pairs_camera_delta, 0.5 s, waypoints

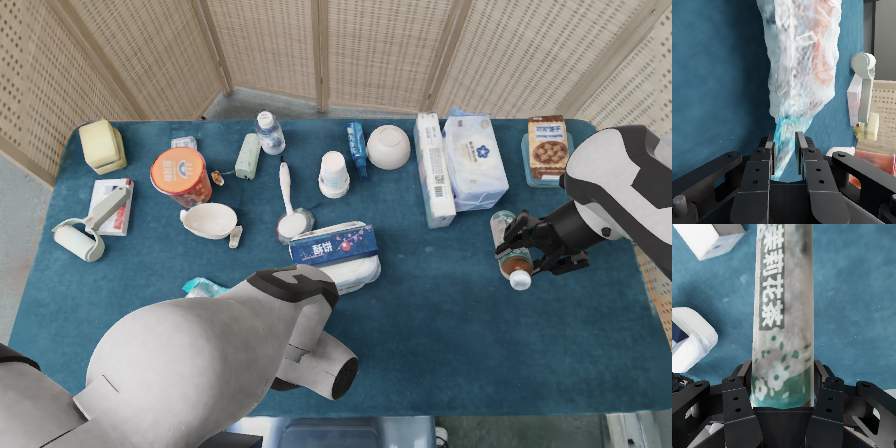R 320 64 693, -40 50 77, 83 55 7, 49. L -212 168 826, -69 -21 69, -47 -59 -66, 17. Camera 865, 0 -37 -93

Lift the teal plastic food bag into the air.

R: position x=-143 y=+33 z=-6 rotation rx=-27.5 ry=-9.5 rz=+24.5 grip=-40 | L: position x=-2 y=+2 z=-4 rotation rx=-0.7 ry=+0.1 rz=-0.3 grip=-17
